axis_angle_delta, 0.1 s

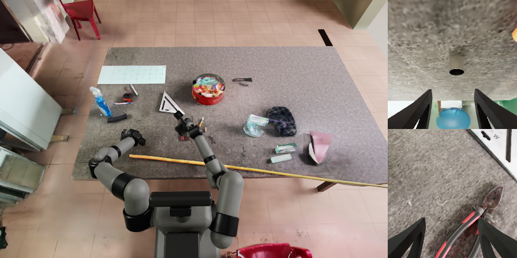R 585 34 89, 49 50 -71, 72 -70 0, 57. L 490 380 58, 2 54 -84, -100 3 -1, 46. Camera -172 -29 1256, 53 -2 -84, -2 -100 1

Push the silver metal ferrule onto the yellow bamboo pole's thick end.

right position: 0.0 0.0 0.0; gripper: 5.8
left position: -0.1 0.1 -0.1; rotation: 0.24 0.05 0.97 0.5; gripper: 4.5
